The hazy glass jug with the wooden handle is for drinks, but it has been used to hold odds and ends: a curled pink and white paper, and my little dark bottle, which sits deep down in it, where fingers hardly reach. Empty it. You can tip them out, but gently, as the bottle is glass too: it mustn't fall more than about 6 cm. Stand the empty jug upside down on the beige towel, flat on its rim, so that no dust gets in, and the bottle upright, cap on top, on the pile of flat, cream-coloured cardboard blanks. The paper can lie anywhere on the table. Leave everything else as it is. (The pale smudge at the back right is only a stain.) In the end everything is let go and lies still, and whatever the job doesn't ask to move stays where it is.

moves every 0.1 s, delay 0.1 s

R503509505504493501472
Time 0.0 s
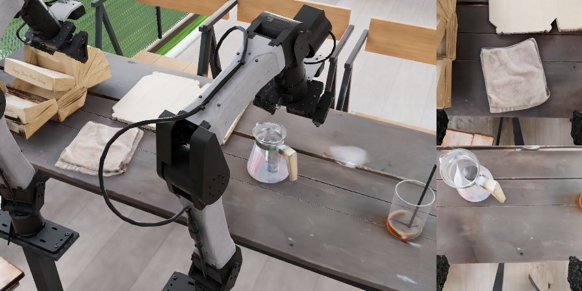C538 R536650459523588542589500453094 L412645518522588543590499456094

R506519510507487502472
R507526514511481502486
R505521519515476501500
R504515523518473500500
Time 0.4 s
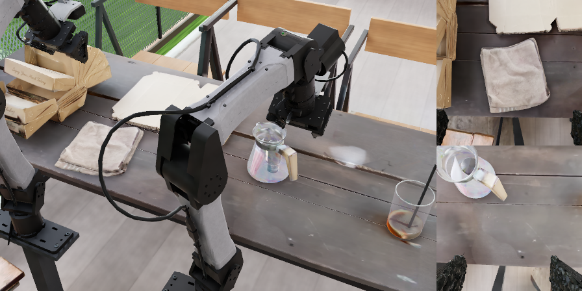C538 R539659459515588545591505460067 L412645518522588543590499456094

R504512525520472499500
R503515526520472499500
R504519526519471501500
R504522526518471502500
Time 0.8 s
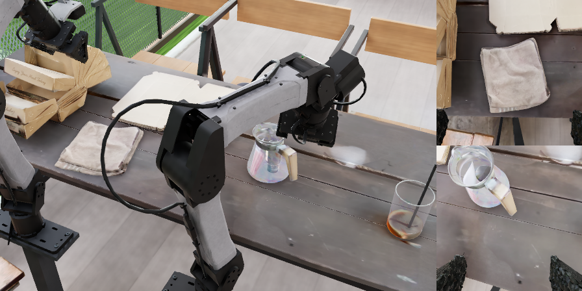C538 R543668464500580560598512484067 L412645518522588543590499456094

R504521525519472502500
R502521523519472502500
R501520522519472502500
R501520521519472502500
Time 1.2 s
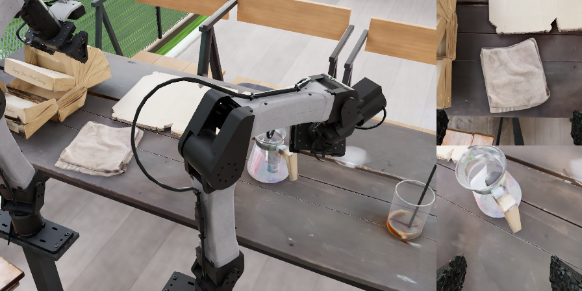C538 R547677469483572567598515509067 L412645518522588543590499456094

R501520520520473503500
R498508515517480502500
R500502514517482501500
R500497514516483500500
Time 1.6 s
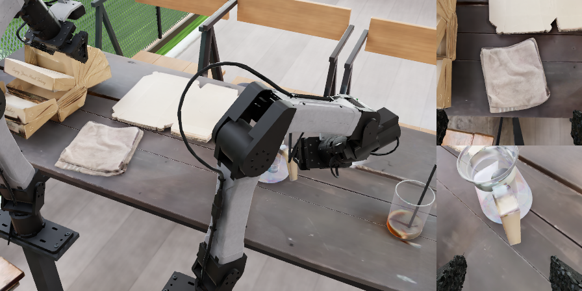C538 R548687473468565569594516529067 L412645518522588543590499456094

R500500513515484503500
R495501507510488505500
R492500504509490507500
R492496504508491507500
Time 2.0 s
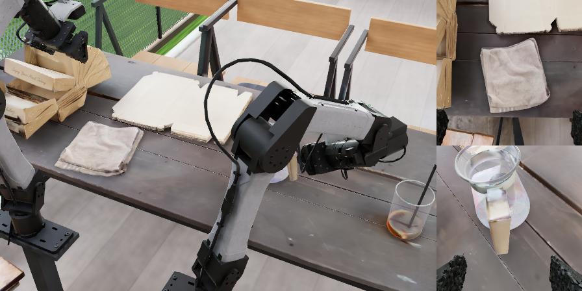C538 R551690476460560570590509543067 L412645518522588543590499456094

R494496504508492507500
R494498503507493508500
R493498502506493509500
R493498503506493509500
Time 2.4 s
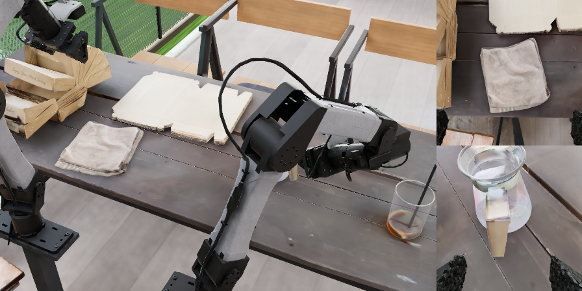C538 R552693478454556569585506552067 L412645518522588543590499456094

R493497503506494509500
R491495501505496509500
R491492500503498509500
R491490500503500509500
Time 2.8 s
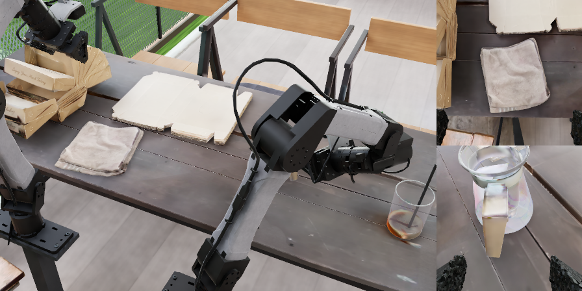C538 R552695478451555568582505556067 L412645518522588543590499456094

R492490500502500509500
R492490500502500509500
R492491500502500509500
R492492499501501508500
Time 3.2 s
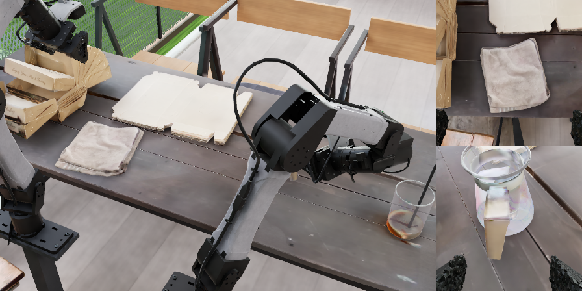C538 R552693479449553568582505557067 L412645518522588543590499456094

R493495498500501507500
R495497498499501505500
R497499498499500503500
hold
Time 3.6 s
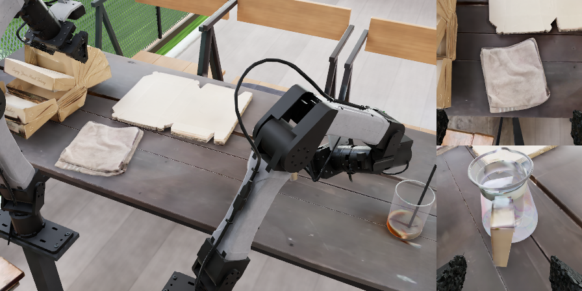C538 R550692478447549569582509556067 L412645518522588543590499456094

hold
hold
hold
hold
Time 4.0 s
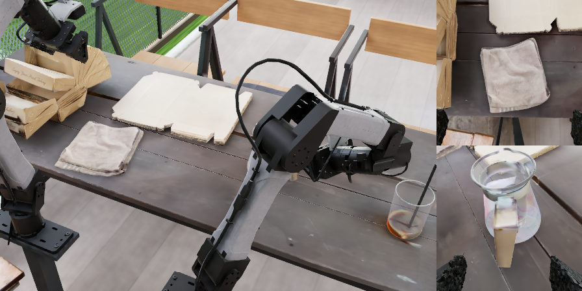C538 R550692478446549569582510556067 L412645518522588543590499456094

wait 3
R493509509500500500490
R486515516500501500490
R482520520500501500494
R484513518
R490505518502502497500
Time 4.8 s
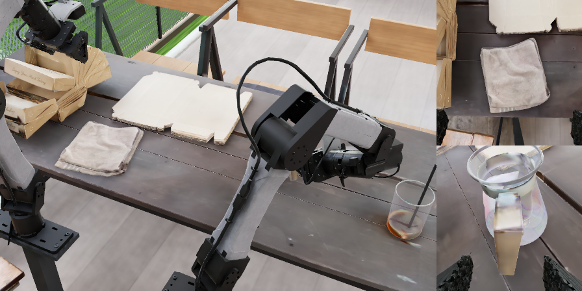C538 R545698482444550567581514557057 L412645518522588543590499456094

R494502516503503497500
R492502514503502498500
R492498514503502497500
R492495513504501497500
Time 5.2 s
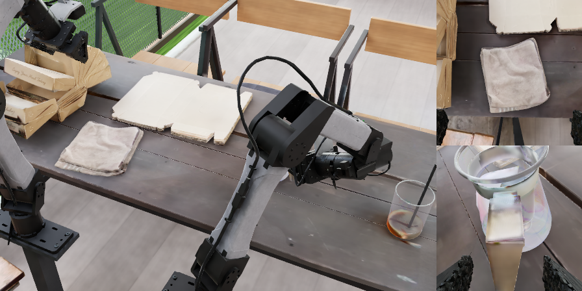C538 R544702484446550567582514556057 L412645518522588543590499456094

R492495511504501497500
R493493511504501497500
R493493511504501497500
R493492511504501497500
